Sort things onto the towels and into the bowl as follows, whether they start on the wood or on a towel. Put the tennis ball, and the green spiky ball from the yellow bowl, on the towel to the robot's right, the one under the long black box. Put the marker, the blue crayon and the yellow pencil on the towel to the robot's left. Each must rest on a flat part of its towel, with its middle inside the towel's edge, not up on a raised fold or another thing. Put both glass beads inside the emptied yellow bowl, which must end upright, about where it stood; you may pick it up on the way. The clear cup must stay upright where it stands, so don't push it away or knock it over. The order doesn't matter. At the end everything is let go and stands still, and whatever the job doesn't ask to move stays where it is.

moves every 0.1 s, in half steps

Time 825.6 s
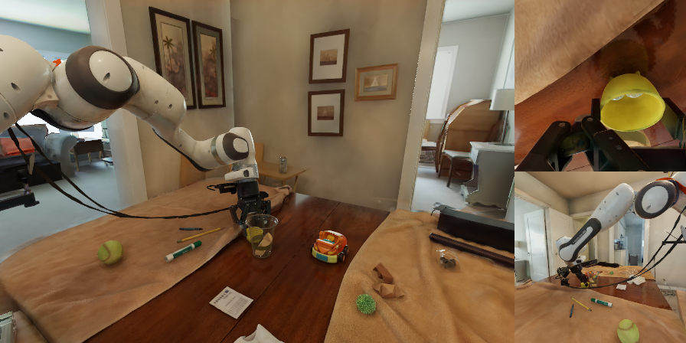C516 R496608432514591460593502536060e418498373

R482502484
R489506486
R493504489503502495490
R496502493503502495490
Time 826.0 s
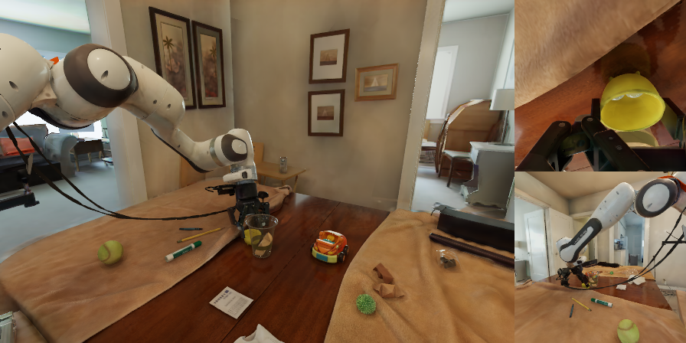C516 R495609430513590459593503536060e418497373

R497498495505502495490
R497498497505502495490
R495498497505502495490
R495498495503502495490
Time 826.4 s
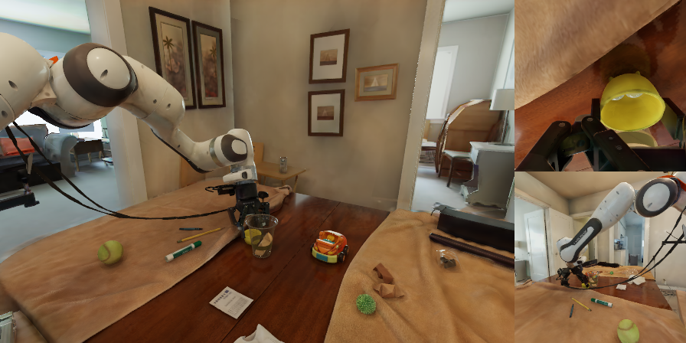C516 R495609431514591460593501536060e417497373

R494498493
R494498491
R498500492
R501500494
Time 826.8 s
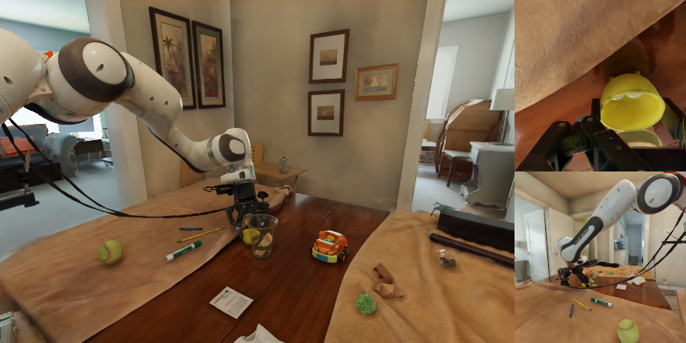C516 R494609430515591461594500535060e416495372

R503500495
R504500499
R504500501
hold
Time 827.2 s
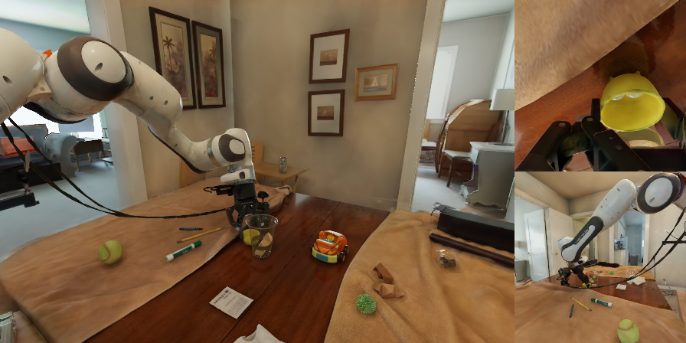C516 R494609429515591461594500535060e416494372

hold
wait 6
R502502502500500500528
R502502502500500500528
R501500504500500500528
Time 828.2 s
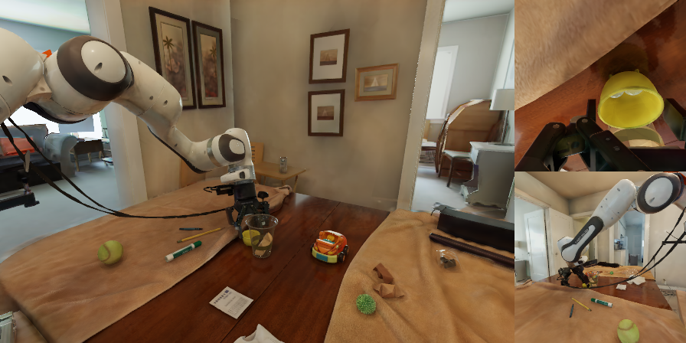C516 R494609429515591460594500535071e416494372

R501500504500498500521
R493474514502498500512
R487448523504500501500
R447424520511500504500
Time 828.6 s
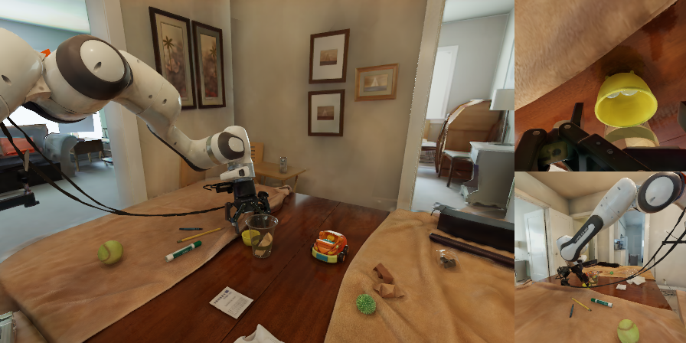C516 R494606432516591462593498536088e415493372

R408408511516500507500
R384424487514502509500
R372446470515502511500
R375470455513502511500
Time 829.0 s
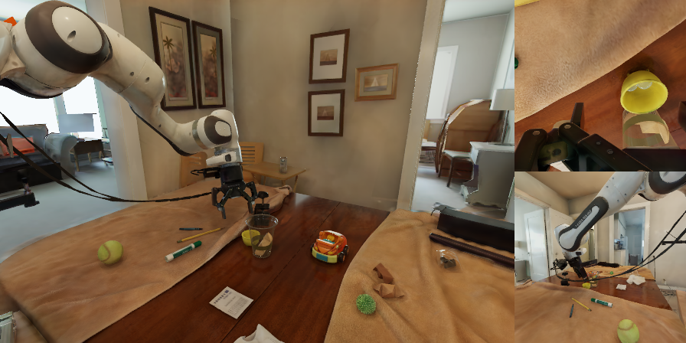C516 R482595435515594468593498537088e409482368

R400488455510504510500
R403494452512504509500
R400494455514504509500
R389492453516502509500
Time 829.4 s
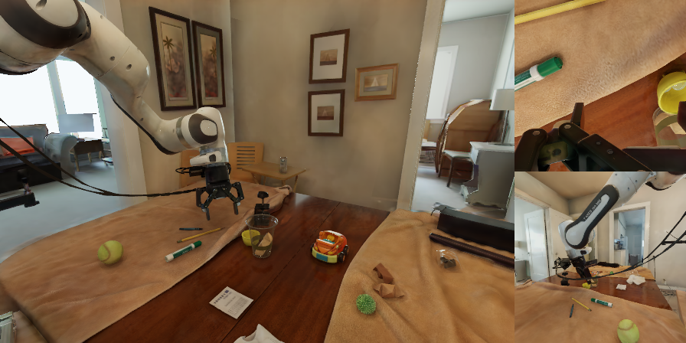C516 R470594431513595472593498537088e404472362

R403488461514502509500
R398486460514502509500
R396486458514504509500
R390486457516504509500
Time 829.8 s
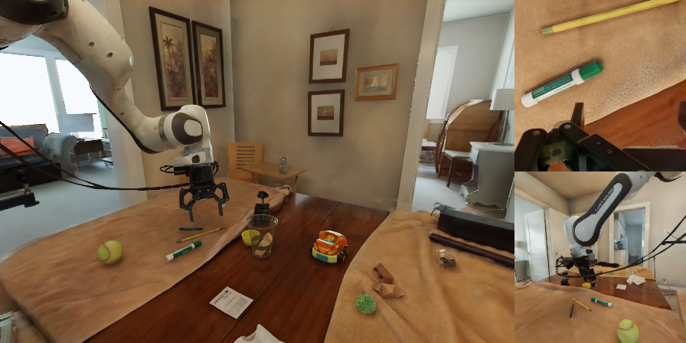C516 R458594427511597477593498536088e400465355

R405488462514502509500
R403486461514502509500
R400486459514502509500
R392486457514504509500
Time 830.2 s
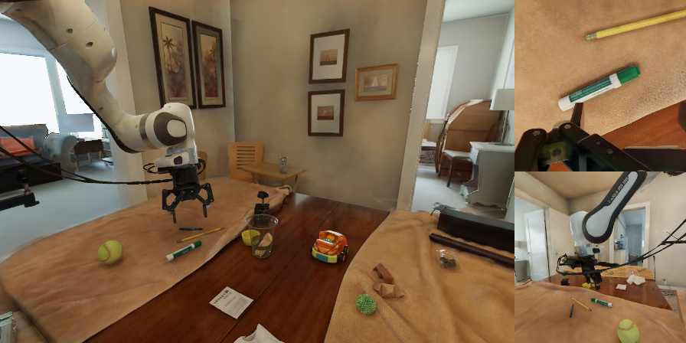C516 R446593424508598482593499537088e397459348

R407486462512502508500
R403486461512502508500
R403484461512502508500
R396484458514504507500
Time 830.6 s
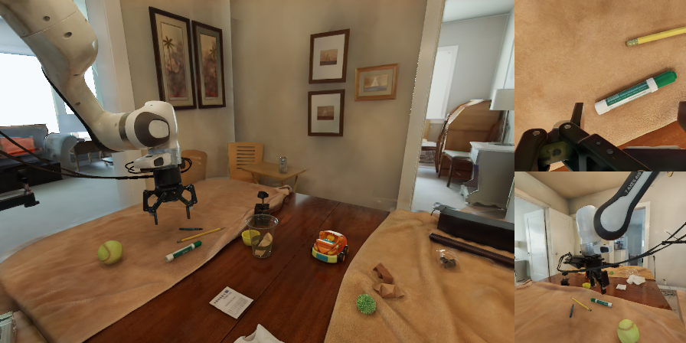C516 R434592420506599486593499536088e395455341

R412486463512502506500
R409484461512502506500
R407484460512502506500
R400484459512502506500
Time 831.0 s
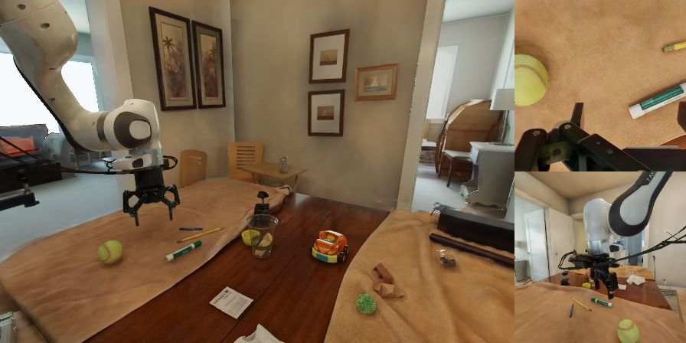C516 R422591417504599490593500536088e393451335

R415486462511502504500
R415484462511502504500
R417484461511502504500
R417486461511502504500
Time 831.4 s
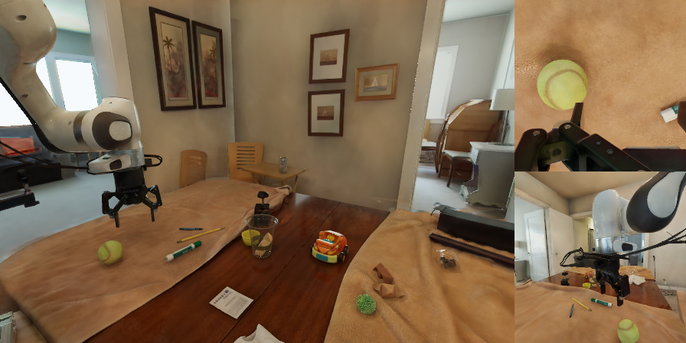C516 R410590413502600494593500536088e392449328

R424486462509502502500
R443488468507502503500
R453488474507502503500
R460488476507502503500
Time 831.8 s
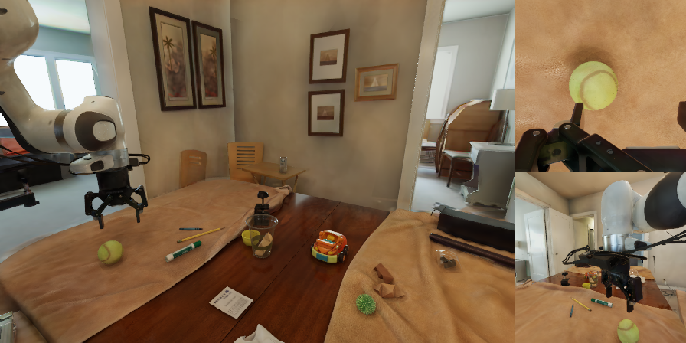C516 R402589411501600496593500536088e391447324

R462490478506502501500
R465492479506500501500
R469492480
R471492482
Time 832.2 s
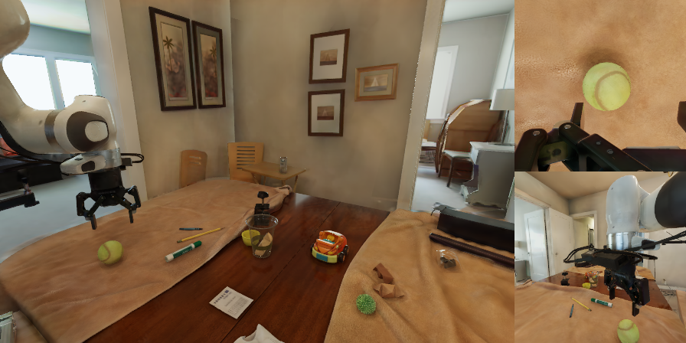C516 R398589409501600498593500536088e391447322

R474492483
R474492483504502501500
R476492485
R482494486
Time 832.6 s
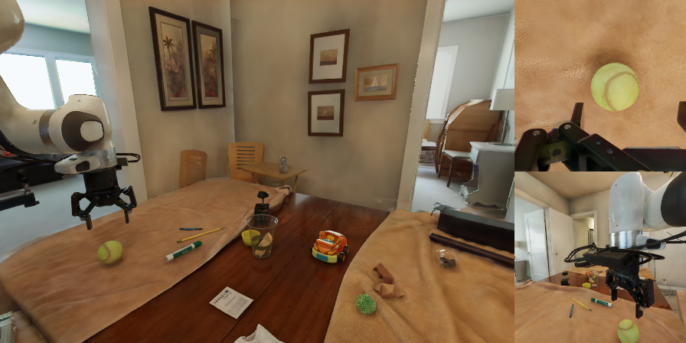C516 R395589408501600498593500536088e391446320

R487494487
R489494488
R491494490
R491494490
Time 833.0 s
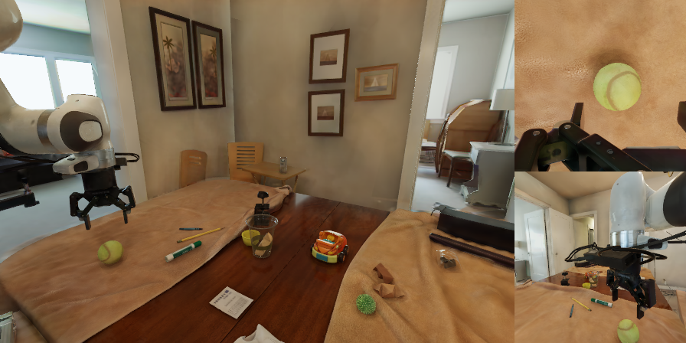C516 R394588408501600499593500536088e391446320

R491494490
R494496491
R497496495
hold
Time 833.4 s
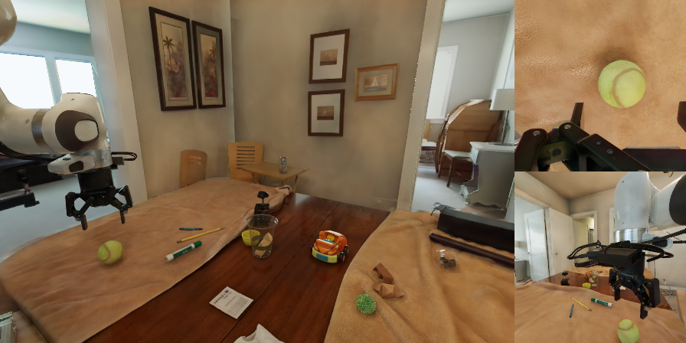C516 R393588407500600500594500535088e391446318

hold
R503502503
R503504503
R503504503
R503504503
R503504503
R503504503
R503504503
R504534501
R506562501
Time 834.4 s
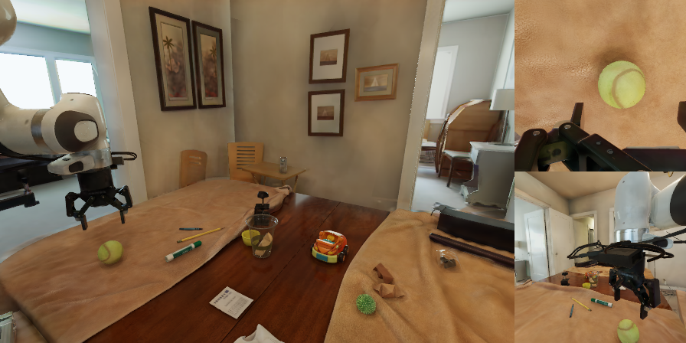C516 R393589407501600501594499535088e391446319

R508580498
R505576497
R504568499
R500556502
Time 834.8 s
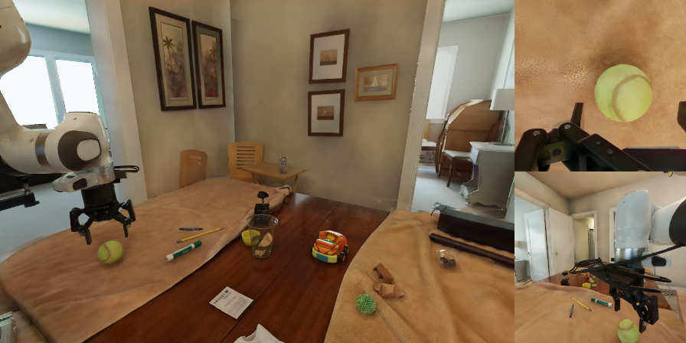C516 R395599406502600500594498535088e389448328

R498546502
R497540505
R495532505
R495528505
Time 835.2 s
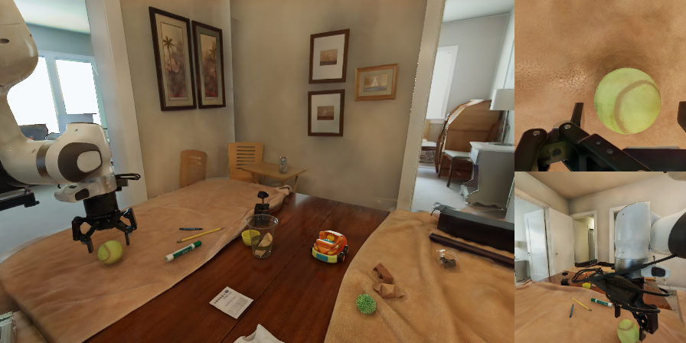C516 R395605406502600500594498535088e388450333

R495524507
R495518507
R498518509
R498518509e483512522
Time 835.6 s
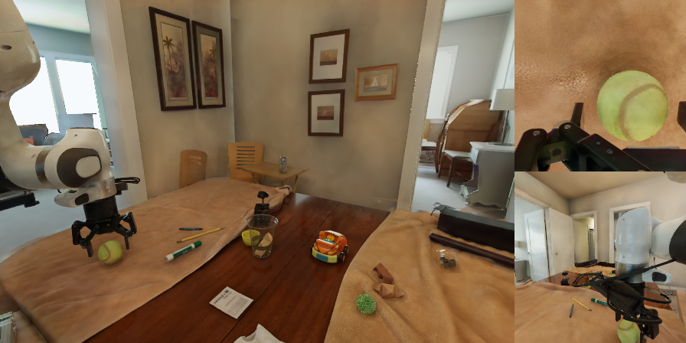C516 R394608405502600500594499535088e387451336

R500514510e484510520
R498510511
R498506511
R498504509
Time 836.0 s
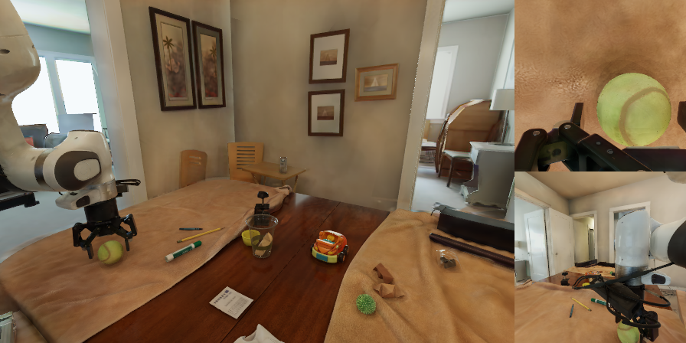C516 R394609406501600500594499535088e386452337

R500502508
R500502508
R500502508
R499502504
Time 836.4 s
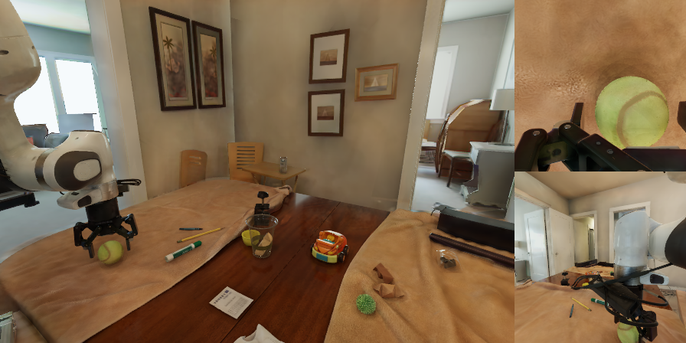C516 R394609407501600500594499535088e385452338

hold
hold
hold
hold
hold
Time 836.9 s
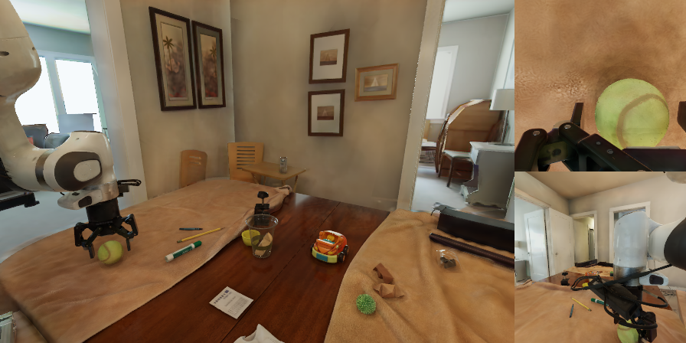C516 R394609407501600500594499535088e385453338

R500498498500500502460
R500498498500500502460
R500498498500500502460
R500498498500500500460
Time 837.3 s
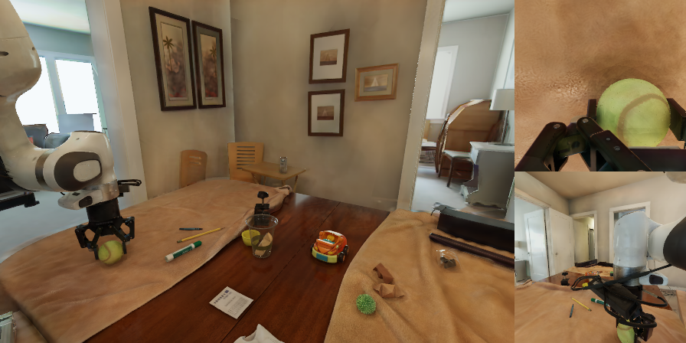C516 R394609407500600500594500535065e385453338

R500498498500500500460
R500498498500500500460
R500498498500500500460
R500498498500500500460
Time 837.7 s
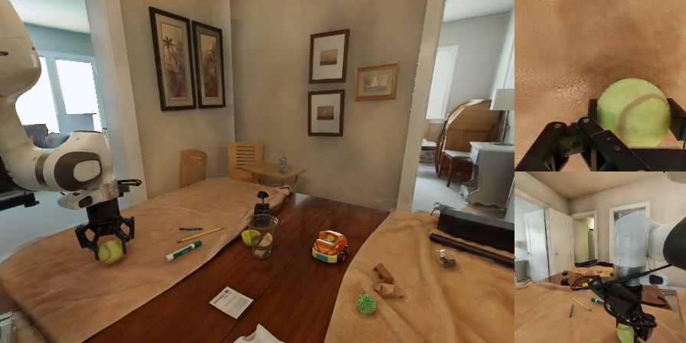C516 R394609407500600500594500535065e385453338

hold
hold
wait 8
R503470497
R505442497
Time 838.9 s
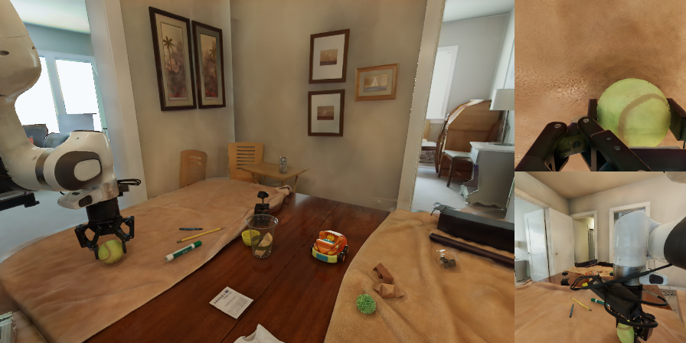C516 R394608407501600500593499536065e386452337

R539420481
R572406465
R588426453
R592450446
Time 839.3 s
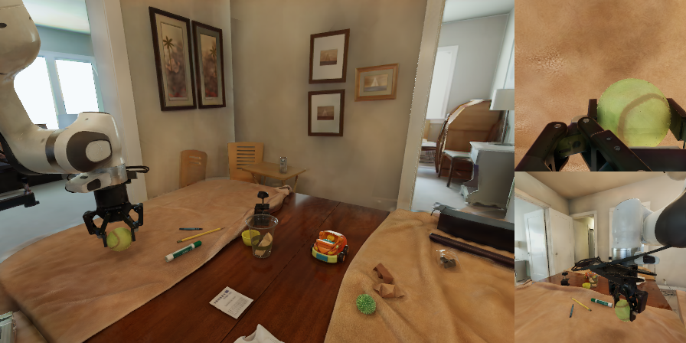C516 R405597404501600500594499535065e391448326

R587472447
R559488460
R558494464
R562496467
